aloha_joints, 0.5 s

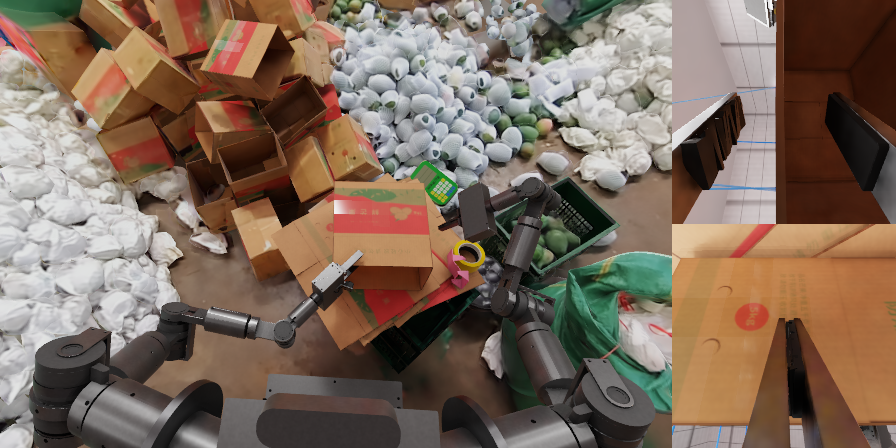R joints 149 -71 -67 -56 24 122 89, 608 -324 912, -2 62 -78, -100 -3 0, 0. L joints 50 78 0 -88 50 57 -4, 459 -50 951, 76 -65 0, -1 0 -100, 50. Camera -32 -8 2031, 49 2 -87, 6 -100 1
[0.864, 1.365, -0.003, -1.528, 0.868, 0.993, -0.073, 0.52, 2.602, -1.234, -1.167, -0.978, 0.413, 2.121, 1.561, 0.00]

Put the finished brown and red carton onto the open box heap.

[0.858, 1.374, -0.004, -1.512, 0.866, 0.988, -0.079, 0.52, 2.603, -1.234, -1.167, -0.978, 0.413, 2.121, 1.561, 0.00]
